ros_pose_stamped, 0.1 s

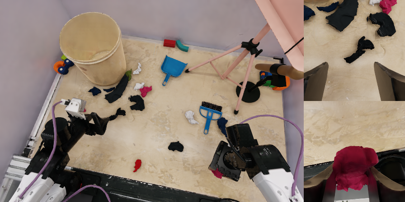R 153 -235 97, -2 -1 -100, -32 -95 2, 44. L 262 257 98, 84 -21 -49, -8 -96 27, 73. Camera 147 10 755, 32 6 -94, 19 -98 0
right_pose: {position: {x: 0.1534, y: -0.2353, z: 0.0970}, orientation: {x: 0.987, y: -0.161, z: -0.011, w: 0.007}}
right_gripper: {position: 0.0438}
left_pose: {position: {x: 0.2618, y: 0.2566, z: 0.0983}, orientation: {x: 0.864, y: 0.030, z: 0.484, w: 0.137}}
left_gripper: {position: 0.0732}

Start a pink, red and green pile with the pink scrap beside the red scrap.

right_pose: {position: {x: 0.1663, y: -0.2705, z: 0.0984}, orientation: {x: 0.994, y: -0.109, z: -0.002, w: 0.001}}
right_gripper: {position: 0.0398}
left_pose: {position: {x: 0.2888, y: 0.2765, z: 0.1127}, orientation: {x: 0.850, y: -0.049, z: 0.510, w: 0.121}}
left_gripper: {position: 0.0729}
